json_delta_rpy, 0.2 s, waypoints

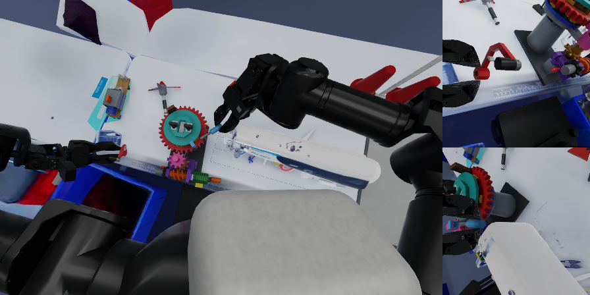R 343 112 215, -35 33 -88, -70 -72 0, 16. L 200 474 49, 33 -61 -72, -86 11 -49, 22. Camera 149 58 863, 20 5 -98, 24 -97 0

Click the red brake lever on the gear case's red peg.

{"right": {"position": {"x": 0.3, "y": 0.1, "z": 0.0}, "rotation": {"roll": 0.0, "pitch": 0.1, "yaw": 0.0}, "grip": 0.00}, "left": {"position": {"x": -10.2, "y": -69.3, "z": -0.3}, "rotation": {"roll": -7.5, "pitch": -0.3, "yaw": 0.5}, "grip": 0.09}}
